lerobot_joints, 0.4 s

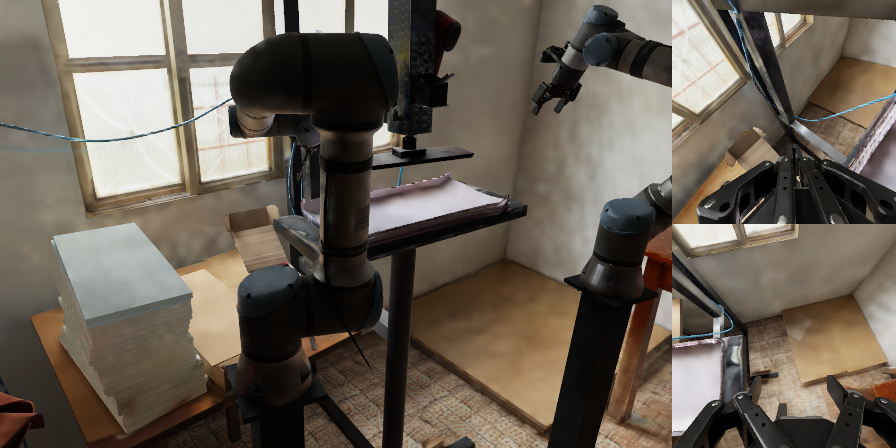R joints -72 -54 -113 -78 83 17, 374 -528 561, 44 1 -90, -1 -100 -1, 88. L joints -102 -85 -115 -29 83 26, 533 186 479, 60 -26 -75, -59 -78 -20, 7. Camera -769 673 824, 85 -37 -38, -40 -92 0
{"right_j1.pos": -72.0, "right_j2.pos": -54.3, "right_j3.pos": -112.8, "right_j4.pos": -77.7, "right_j5.pos": 82.6, "right_j6.pos": 16.6, "right_grip.pos": 100, "left_j1.pos": -101.8, "left_j2.pos": -85.2, "left_j3.pos": -115.1, "left_j4.pos": -29.2, "left_j5.pos": 82.5, "left_j6.pos": 26.5, "left_grip.pos": 8}

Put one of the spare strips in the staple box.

{"right_j1.pos": -72.0, "right_j2.pos": -54.3, "right_j3.pos": -112.8, "right_j4.pos": -77.7, "right_j5.pos": 82.6, "right_j6.pos": 16.6, "right_grip.pos": 100, "left_j1.pos": -93.9, "left_j2.pos": -102.2, "left_j3.pos": -107.0, "left_j4.pos": -45.9, "left_j5.pos": 84.8, "left_j6.pos": 9.6, "left_grip.pos": 0}
